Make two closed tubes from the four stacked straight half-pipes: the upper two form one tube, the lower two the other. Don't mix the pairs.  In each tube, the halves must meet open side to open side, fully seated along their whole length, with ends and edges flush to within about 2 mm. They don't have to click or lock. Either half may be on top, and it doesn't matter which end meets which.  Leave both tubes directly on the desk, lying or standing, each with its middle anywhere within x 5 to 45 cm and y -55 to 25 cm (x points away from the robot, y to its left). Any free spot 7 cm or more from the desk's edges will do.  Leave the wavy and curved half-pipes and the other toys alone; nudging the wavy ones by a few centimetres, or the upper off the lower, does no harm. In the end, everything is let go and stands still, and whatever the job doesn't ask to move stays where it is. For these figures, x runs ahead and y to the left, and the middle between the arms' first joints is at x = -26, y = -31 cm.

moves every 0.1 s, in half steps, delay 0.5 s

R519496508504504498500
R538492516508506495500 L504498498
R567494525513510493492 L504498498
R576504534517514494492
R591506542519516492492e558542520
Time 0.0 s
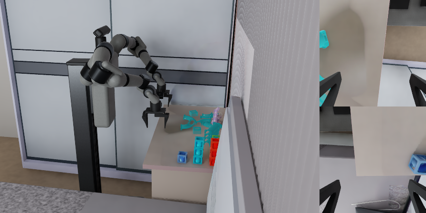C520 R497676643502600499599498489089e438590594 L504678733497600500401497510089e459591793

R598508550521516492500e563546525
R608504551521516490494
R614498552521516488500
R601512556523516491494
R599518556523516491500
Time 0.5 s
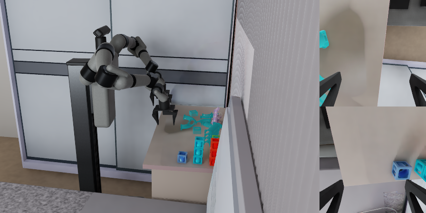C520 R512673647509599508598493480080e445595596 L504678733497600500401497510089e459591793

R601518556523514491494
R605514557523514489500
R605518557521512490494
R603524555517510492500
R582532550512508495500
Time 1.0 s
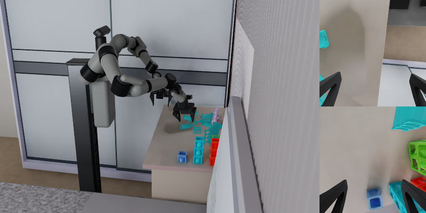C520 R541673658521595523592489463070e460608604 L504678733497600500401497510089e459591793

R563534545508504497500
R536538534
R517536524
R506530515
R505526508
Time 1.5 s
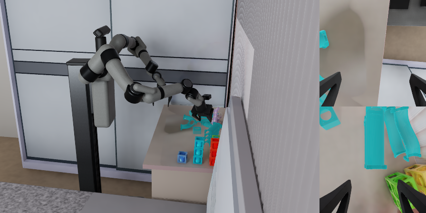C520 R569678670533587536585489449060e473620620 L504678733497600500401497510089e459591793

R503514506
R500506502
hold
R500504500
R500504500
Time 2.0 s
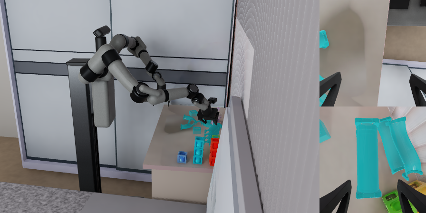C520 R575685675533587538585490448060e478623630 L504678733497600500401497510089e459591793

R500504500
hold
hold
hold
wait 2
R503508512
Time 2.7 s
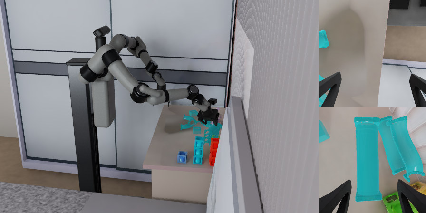C520 R575686675533587537585490448060e478624631 L504678733497600500401497510089e459591793

R507516525
R506528538502498500500
R508534539502496500500
R505532526
R502526516
R503518506
R502516500
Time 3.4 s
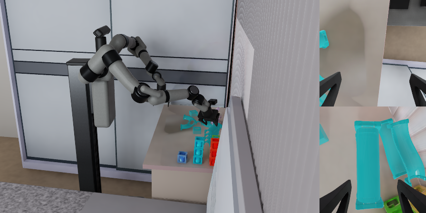C520 R577688680534586538585489449060e479625634 L504678733497600500401497510089e459591793

R500512498
R500510498
R500508498
R500504498
hold
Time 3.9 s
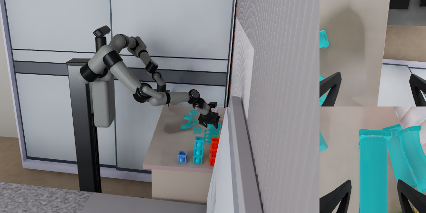C520 R578694683533586539586489450060e481626639 L504678733497600500401497510089e459591793

hold
hold
hold
hold
hold
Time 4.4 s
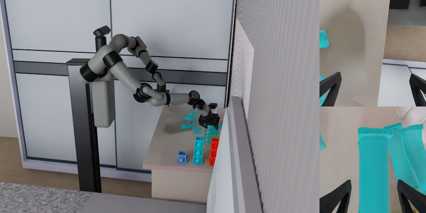C520 R578695683533586539586489450060e481627640 L504678733497600500401497510089e459591793

hold
R500508498
R500512498
R500514500500498500495
R500510502500498500495
R498504502500500500490 Le503484494
R498500504500500500490 Le503484494
R498502502500500502490 L504498500
R498502502500500502490 L502500496
R500498502500500500490
R500498500500500500490
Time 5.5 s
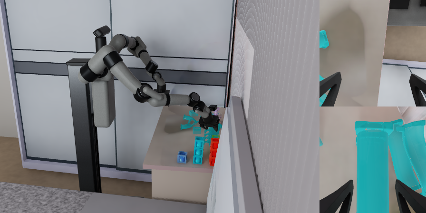C520 R578698682533586538586489450053e481627641 L504678733497600500401497510089e459590793

R500500500500500500495
R500500500500498500495
R500494500500500500495 L502494504490496503500
R500488500500500500505 L505488506481494506500
R500480502 L523484512473488507495
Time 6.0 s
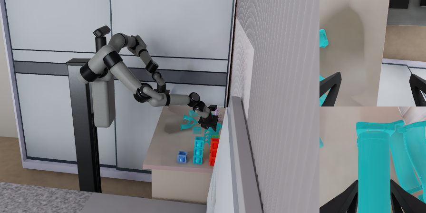C520 R578698683533586538586489450039e481627642 L504678733497600500401497510089e459589793

R500472500 L527490507465484512495
R496468502510500501500 L532498503460480516494e487490505
R496466502520500500500 L536500496456480517500e496500504
R486466498532504501500 L543498489453482515495
R477466496540506502500 L538498482451482515500
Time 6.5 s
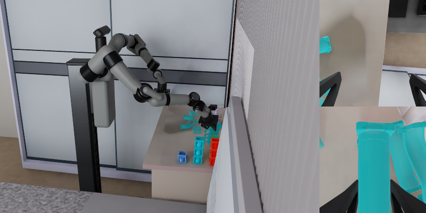C520 R578697683533586538586489450039e481627641 L505676731494599489401495509088e457587794

R462472498546504501500 L531508485452482519495
R454472501550504501500 L528508479452484519500
R446478502553506502500 L529506471450486518495
R444484500553506502500 L529506471450484518500
R440490502552506500500 L527508471450484519495
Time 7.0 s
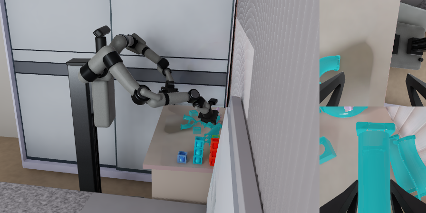C520 R577687684534578552585497448039e477629634 L515674728488585449401485498079e455588796

R440492504552506500500 L527506471448486520500
R438496507553504502500 L527506469448486518500
R439496509553504502500 L527506467450486518500
R437494511554504500500 L524504465450486518495
R435494513554504500500 L526502465447486516495
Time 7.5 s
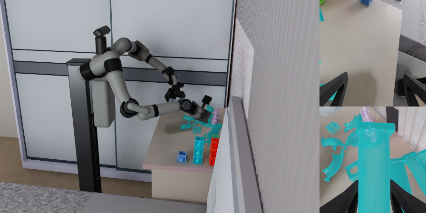C520 R566678686537547580583521449039e463642623 L525674722489553416405469493071e460600795

R437498513555506502500 L524500463447486516494
R439496517555506502500 L522500461448486518500
R450496518546504501500 L514498464453488515500
R460494518540504500500 L511496469461490512500
R478492516530504499500 L506496479473492507500
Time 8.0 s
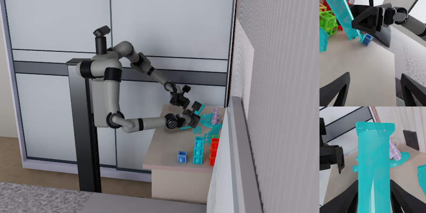C520 R551675688541506591581543461039e445657623 L534674715499509400412453497065e463619791

R490494517522502498500 L502494486480494504500
R497494508512502499500 L500496496490498501500
R498500504506500501500
L498498504
hold
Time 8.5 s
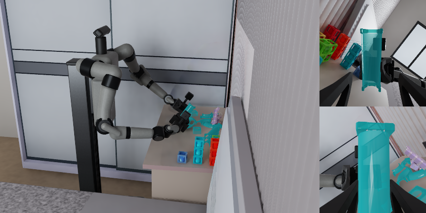C520 R539675691545472585580556477039e431666630 L539673707512472405418443507060e464635783

hold
hold
hold
hold
hold
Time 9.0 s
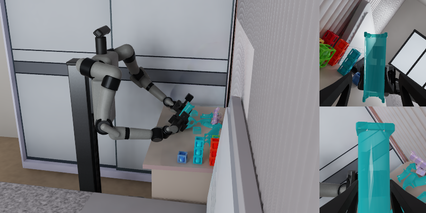C520 R538674693545466583580556480039e430668633 L540673705514466407419442508060e463638782

L509488487
L517474472498498498500
L521464453
L523456437498498496500
L516468444
L507484455
L498500464
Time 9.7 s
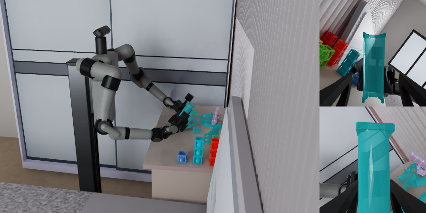C520 R538674693545465582580557481039e430668633 L540672704514466407418443508060e464638781

L494502466
L495500472500500500495
L498498480500500500495
L497500486500500500490
L495502490502500502490
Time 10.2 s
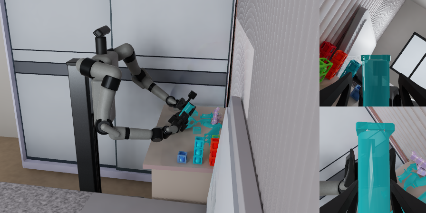C520 R538674693545465582580557481039e430668633 L544665695515464408417445508060e466639778

L497502490502500502490
L495502490502502502490
L497504494502502502490
L498504496502502502490
L498502496500500500495
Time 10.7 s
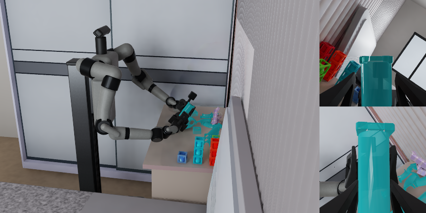C520 R538674693545465582580557481039e430668633 L544665692515463408417445508049e467640777

L498502496500500500495
R500500498500500500522 L498504498500500502495
R500500498500500500522 L498504498500500500505
R500498498500500500514
L502496502
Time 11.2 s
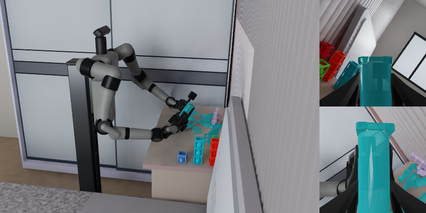C520 R538674693545465582580557481039e430668633 L544665691515463408417445508039e467640777

R495502470 L503494512
R490504443 L505496524
R492506445492502501500 L495508525510504497500
R491504471486498502500 L488512523519506492500
R495498474480496500500 L473524513531510487500
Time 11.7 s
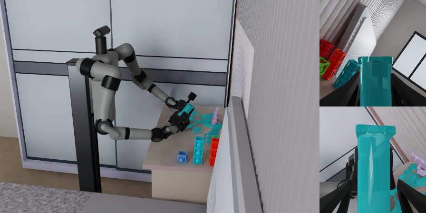C520 R538674693545465582580557481060e430668633 L543665690515464408417445508039e467640777

R500498464474498501500 L466526502536512484500
R511498451468500501500 L459538496544514481500
R513494452466496500500 L458542499550514479500
R520496458464496498500 L462540498550514479500
R524498463462498498500 L461540496550514479500
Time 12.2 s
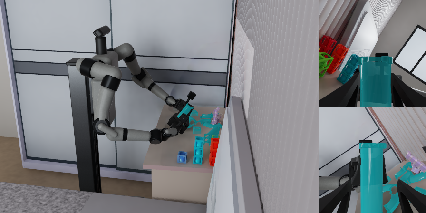C520 R536674684544468584580556479060e428666627 L542668694511472405415448505039e467637779

R525500473464498500500 L461544496550514481500
R524500479464496500500 L463544496550516481500
R521500486464496500500 L467546495550516479500
R517500492464498500500 L467544493548514477500
R513500495464498500500 L469546491548514479500
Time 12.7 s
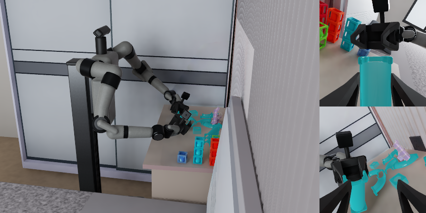C520 R539674673542492590580549467060e430659617 L530678691497512401407462499039e468627784

R513502495464496500500 L471548491548516479500
R515500492464496498500 L478546486548518479500
R515498492464498498500 L480544482548516479500
R515498492466498498500 L488538483540514480500
R515500494466496498500 L490532483531514485500
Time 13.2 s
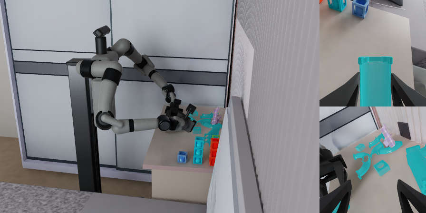C520 R544675669540522589581537455060e437650609 L519694690490560420402482499039e471618783

R517500494464496498500 L499524490523508489500
R517496492464498498500 L504520496517506492500
R519494492464498498500 L506520499509502493500
R520494496466498498500 L504522500
R519496494465498496500 L500518502
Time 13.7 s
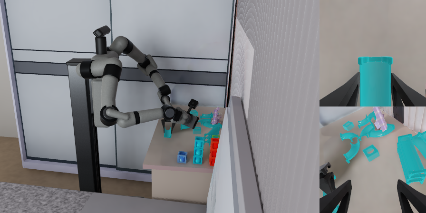C520 R546676669537545581583524449060e443643606 L513705688492585449400496508039e477617777

R520496496465498496500 L496516502
R519498494466498498500 L498510500500500502521
R521496494466498498500 L496510502500500502521
R528496495470500497500 L496508502500500502513
R532498497475500497500 L496504500
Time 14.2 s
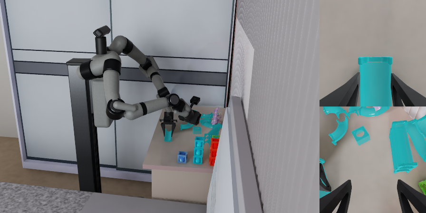C520 R549677668534568565585509448060e451635606 L514710687496591458401501511039e480618772

R538502500482500498500 L498486504
R541504504486500500500 L499470510
R543506511494500499500 L500462520490498497500
R546508517 L501466532481498496500
R546514519 L502474556469494495500
